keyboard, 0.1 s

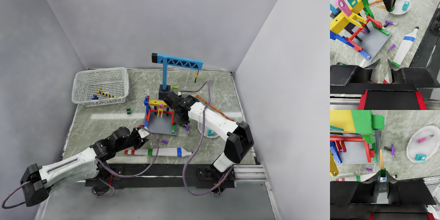R 108 814 396, 10 93 35, 99 -7 -10, 15. L -80 826 310, 76 45 47, 49 10 -87, 25. Camera 952, 2 86 50, 100 -2 0

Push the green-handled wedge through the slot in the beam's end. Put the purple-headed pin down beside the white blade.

R> x15 L> a3 r2 q1 l1 x1
